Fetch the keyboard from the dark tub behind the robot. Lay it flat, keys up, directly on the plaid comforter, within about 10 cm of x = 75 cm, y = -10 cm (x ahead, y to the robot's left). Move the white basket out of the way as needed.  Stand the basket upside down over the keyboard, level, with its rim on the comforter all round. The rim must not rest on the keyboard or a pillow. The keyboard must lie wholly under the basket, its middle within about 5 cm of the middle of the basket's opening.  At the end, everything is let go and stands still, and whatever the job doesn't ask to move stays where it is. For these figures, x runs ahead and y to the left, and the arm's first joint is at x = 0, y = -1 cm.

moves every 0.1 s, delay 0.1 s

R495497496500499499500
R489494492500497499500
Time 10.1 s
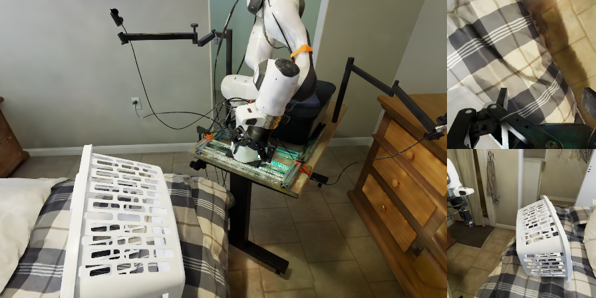C536 R517644424474596510584527453084e548538529

R475486481500494497500
R461479471500491496500
R445471460500487495493
R435467452500485494493
R428466449500483495491
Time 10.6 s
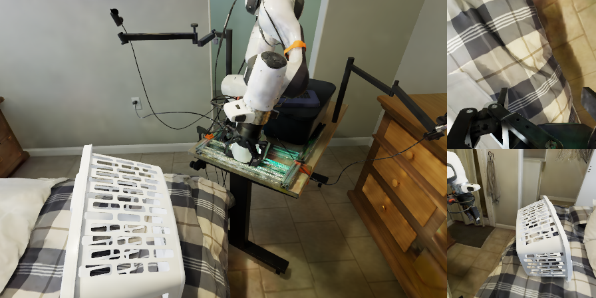C536 R507637418477597507589524461080e546537526

R425467449499483495500
R423468450499482496495
R422468451498482497500
R421468453498481499500
R420468454497481500500
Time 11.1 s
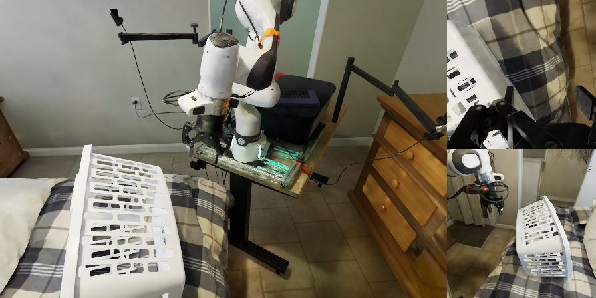C536 R480625403482598499596518480071e535533512

R418468456497480501500
R417467457496480502500
R415467459496480503500
R415467460495480504500
R416467461495480505500
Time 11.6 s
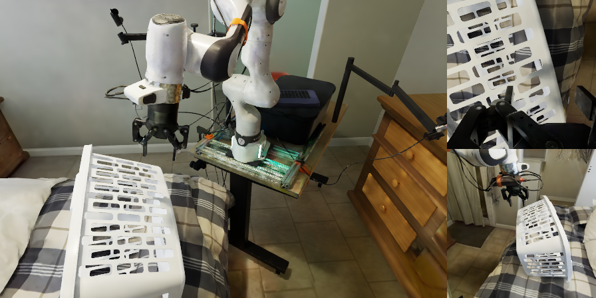C536 R451613390481598490598519503071e523533500

R416466461494480505500
R423468464494481505500
R428471466494482505500
R444477472495486504500
R457482476496489503500
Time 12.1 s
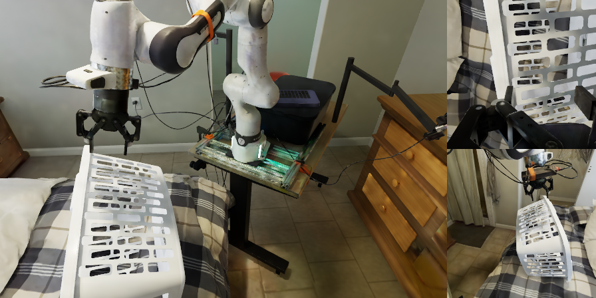C536 R423603381478595479594527523071e512535489

R474488482497493502500
R485491486498496501500
R492493491498498500500
R495494493
R497494495
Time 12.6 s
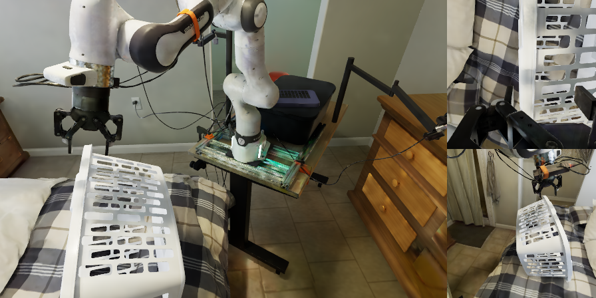C536 R416600377477594476591529529071e508537485

R497494495
R497496496
R497498498
R498500500
hold
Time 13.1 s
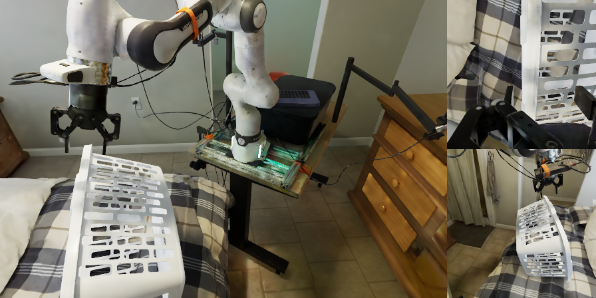C536 R415599376478594474591530529071e507538484

hold
hold
hold
hold
hold
R500503498
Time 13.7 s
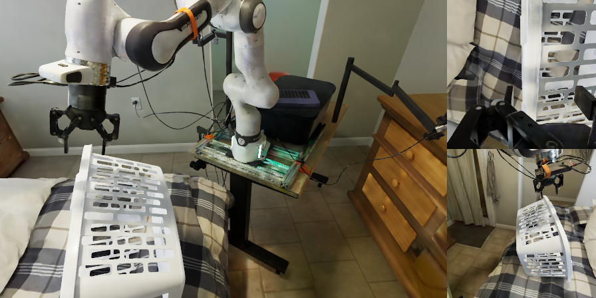C536 R415599376478594475591529529071e507538484

R499507495
R496516488
R494524480500499500500
R491533473
R489538467
R489538469
